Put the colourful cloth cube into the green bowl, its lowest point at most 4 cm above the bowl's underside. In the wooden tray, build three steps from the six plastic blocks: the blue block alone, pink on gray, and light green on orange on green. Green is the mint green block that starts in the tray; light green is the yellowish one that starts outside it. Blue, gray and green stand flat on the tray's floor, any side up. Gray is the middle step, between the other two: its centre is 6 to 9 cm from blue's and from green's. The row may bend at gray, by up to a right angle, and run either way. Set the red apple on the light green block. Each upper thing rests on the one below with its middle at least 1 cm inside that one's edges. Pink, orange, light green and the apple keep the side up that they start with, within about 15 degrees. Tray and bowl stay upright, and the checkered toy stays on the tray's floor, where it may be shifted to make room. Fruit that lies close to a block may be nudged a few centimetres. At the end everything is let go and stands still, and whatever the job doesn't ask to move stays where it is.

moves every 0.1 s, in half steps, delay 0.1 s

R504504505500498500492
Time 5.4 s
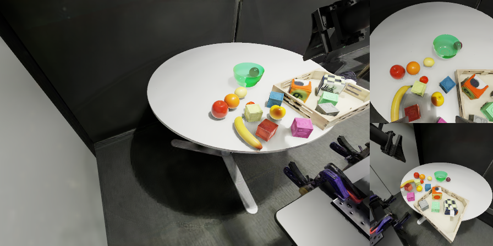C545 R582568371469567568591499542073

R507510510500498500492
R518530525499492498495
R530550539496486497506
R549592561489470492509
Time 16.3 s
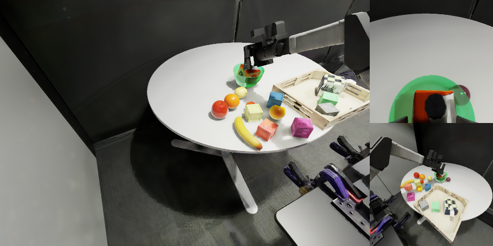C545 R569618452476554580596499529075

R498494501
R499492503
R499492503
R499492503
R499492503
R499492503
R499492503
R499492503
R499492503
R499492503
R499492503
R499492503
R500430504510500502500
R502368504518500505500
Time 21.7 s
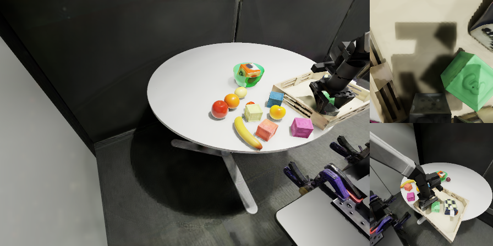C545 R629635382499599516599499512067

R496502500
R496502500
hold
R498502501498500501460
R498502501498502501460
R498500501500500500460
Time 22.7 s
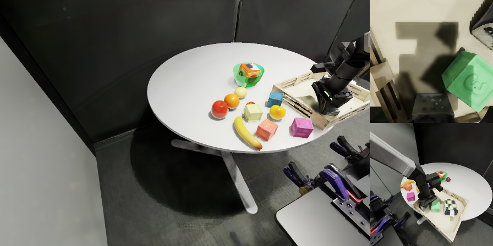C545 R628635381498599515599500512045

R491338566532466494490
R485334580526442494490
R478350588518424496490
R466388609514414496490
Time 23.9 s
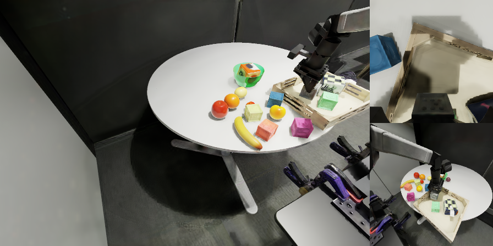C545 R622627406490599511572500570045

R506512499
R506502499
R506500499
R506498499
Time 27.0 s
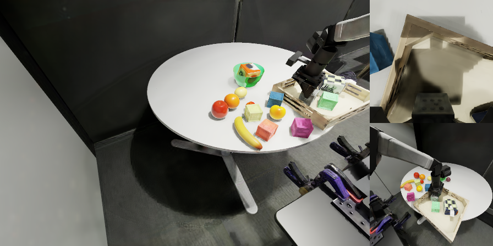C545 R623634406489599512572499570045

R499508498
hold
hold
hold
R499498503500502500525
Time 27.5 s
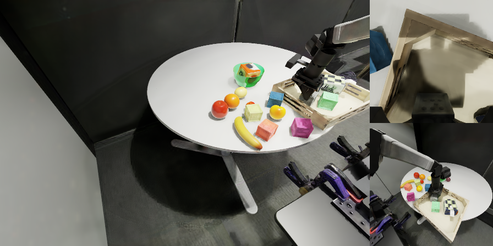C545 R623635406489599511572500570045

R499498503500502500525
R499470512509502500523
R501440521515500499505
R500420533520500500500
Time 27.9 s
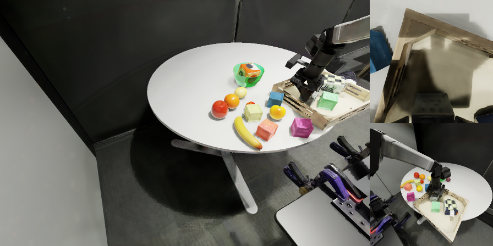C545 R623636406489599510572500570070

R501398548527500501500
R500366547529500500500
R501342539527500501500
R470344516523506502500
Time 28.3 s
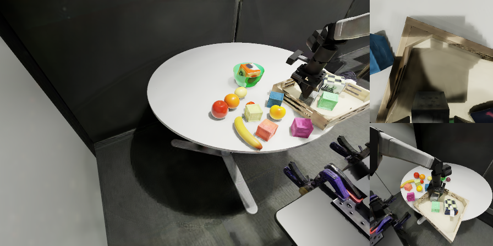C545 R622630407489599511572500570068

R440360504525510506500
R417388493529538515500
R394416486534560524500
R393446475533580528500
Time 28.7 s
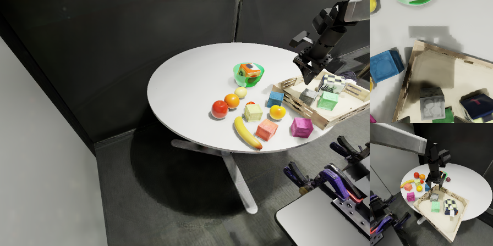C545 R616614409488596525577493563068

R402466467528590531500
R413478462524596526506
R419480465526598523506
R421480469530602517505
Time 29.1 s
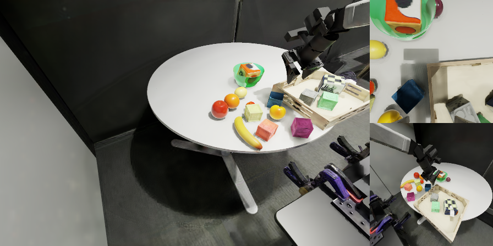C545 R600613407489589545596497528072

R425476472532604511500
R428486483531602505500
R433496499530598499500
R470518497522574496500
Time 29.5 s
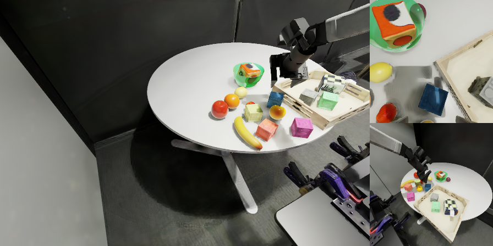C545 R584615402509583555599499485074

R499544494513552494500
R529540500507536497500
R542534504505526496500
R536524501503518496500
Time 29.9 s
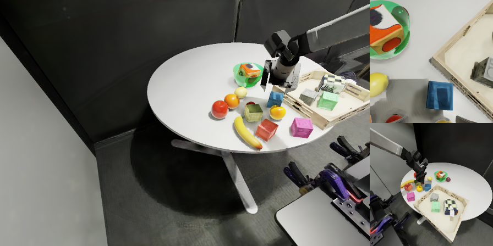C545 R581621401523580555593498463074

R528518498503514496500
R517512494501508497500
R511508495502506499500
R510508493
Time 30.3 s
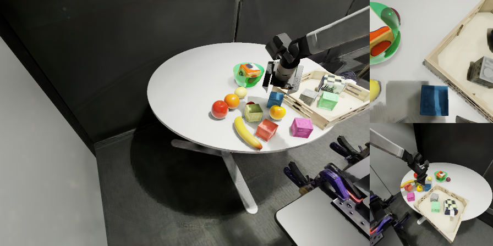C545 R584623402526580555591498459074

R510508493
R510506493
R510504493
R509504496
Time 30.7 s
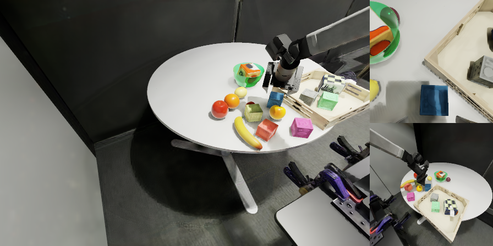C545 R584624402527580554591498459074

R506500499
R504496503
R501496502
R500496500
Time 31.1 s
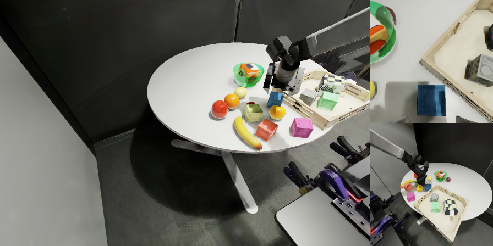C545 R585624401528579554590497457074

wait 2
R498496501
R499496503
R498496501
R498496501
R501498506
R503500512
R510506526505500502500
R514512538511500504500
R514518533508500503500
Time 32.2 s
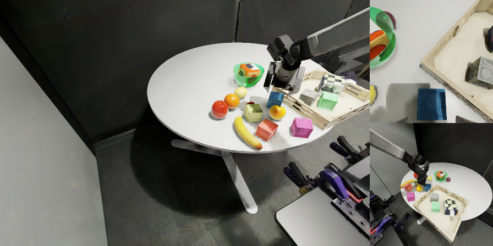C545 R586623404528577557589501455074

R515530517
R510536502492494497500
R504530500492494497500
R499522498495494498500
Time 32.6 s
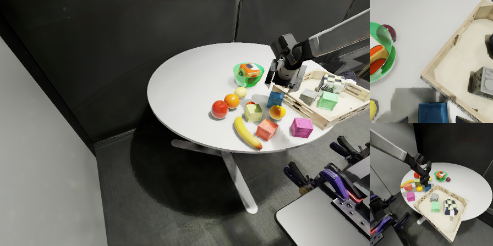C545 R588624409528575560588504454074

R496520497495494498500
R498520496493494499500
R497522495493494499500
R497518495493496499500
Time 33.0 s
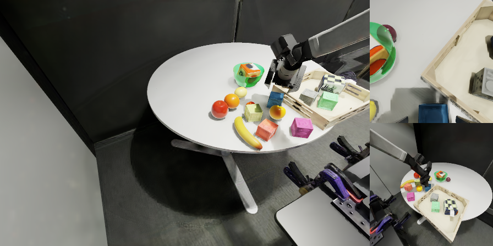C545 R588625409527575560589504454074

R498510496
hold
hold
R499496503
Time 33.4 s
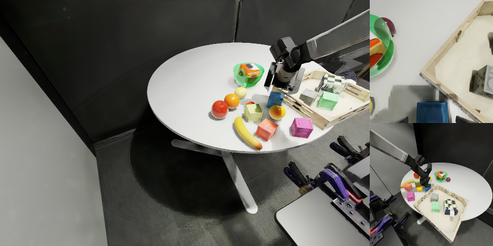C545 R588627408527577558590502456074

R499496503
R498496505
R498494505
R498494505
R498494505
R499494507
R499500507
R498508505
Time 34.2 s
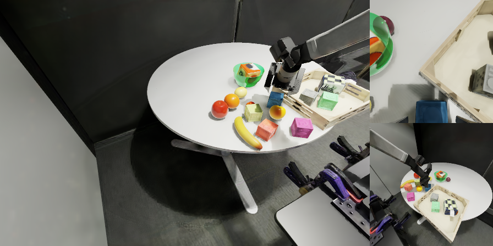C545 R588627408527577558590502456074

R500530504499500498500
R500548504497500499500
R501550502
R500540500496500497500
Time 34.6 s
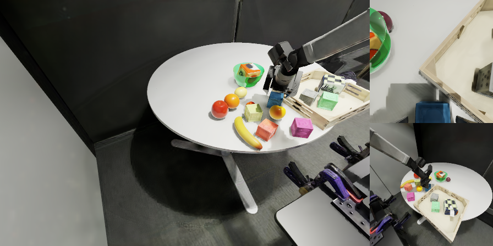C545 R588633408527578557590501456074

R501520502
R500510504
R499500507
R499496507
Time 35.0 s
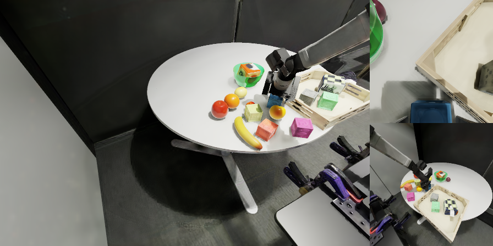C545 R588637408528579555590499456074

R499496507
R499496507
R499496507
R500498504
hold
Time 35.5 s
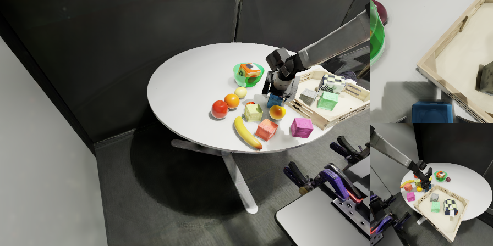C545 R588637408528578556590500456074

hold
hold
hold
R500500500500500500460
R500500500500500500460
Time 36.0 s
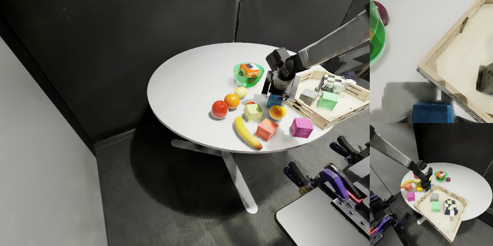C545 R588637408528578556590500456067

R500500500500500500460
R500500500500500500460
R491444522513500505460
R482386546525500510460
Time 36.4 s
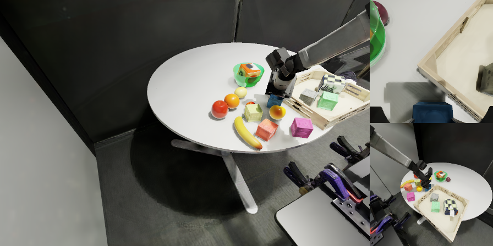C545 R588637408528578556590500456045

R483354543525500510490
R488328535525500510490
R494320520521500508490
R500330509516500506490
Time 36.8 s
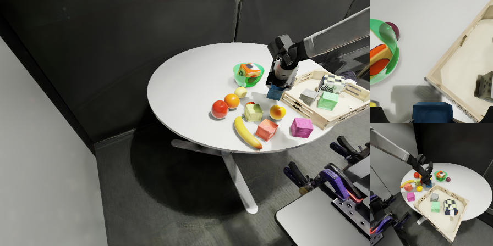C545 R587623412526576560590504456045

R526388503507484501490
R547440502501468497490
R560478509498440492490
R561502507495418489490
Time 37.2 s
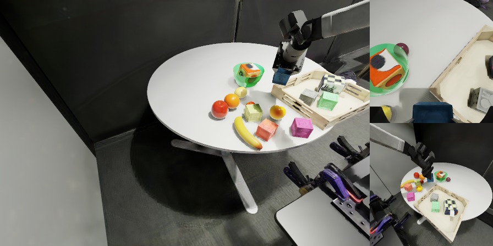C545 R591609416522573565593506463045

R545522510491400486490
R530530517490390489490
R520520524496386491490
R516518528498384492490
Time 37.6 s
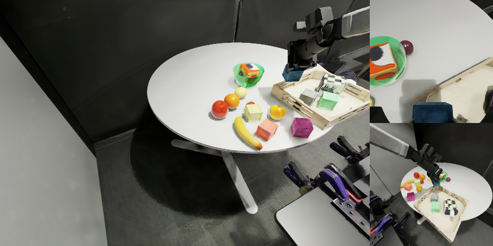C545 R604611421499574568600500501045

R520514528501384493490
R524508531505384496490
R518532525506408499490
R510558517510432502490
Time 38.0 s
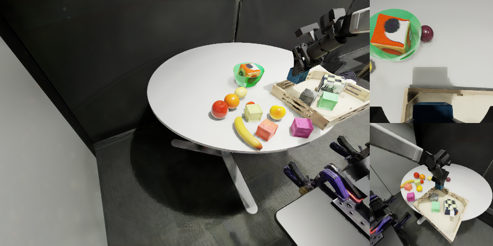C545 R612616425470578555587498550045

R490574489500456504490
R482578471494474505490
R480548476496484506490
R482530475496490506490
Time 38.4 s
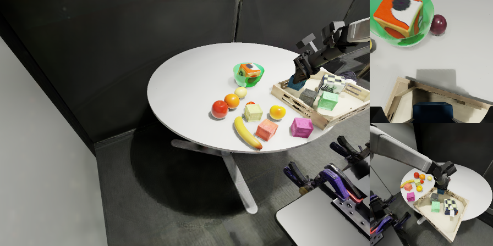C545 R615627426460578549575498566045

R482524475494492505490
R484524475492494506490
R485524474491496504490
R485524474491496504490
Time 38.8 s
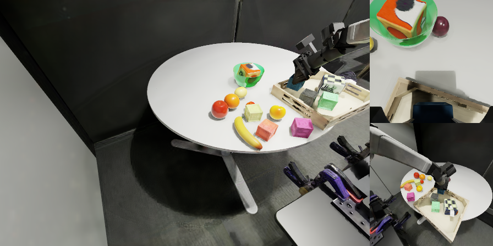C545 R614627427458577549574497568045

R485524474491496504490
R489520477491498504490
R491512486495498503490
R494506492
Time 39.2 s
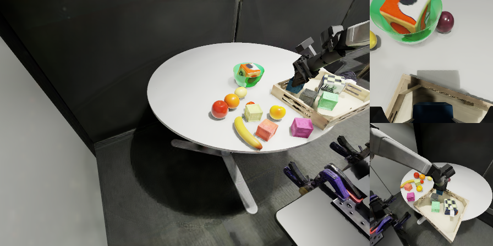C545 R614629424457577546573500568045

R496502495
R496502495
hold
hold
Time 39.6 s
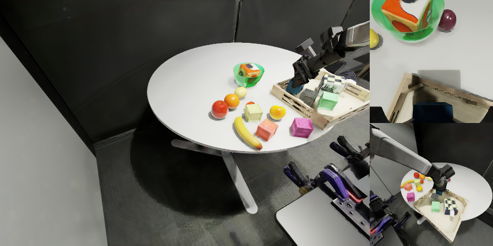C545 R613630423456578545573501569045

hold
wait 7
R500504500
R497508499
R496520497501498497490
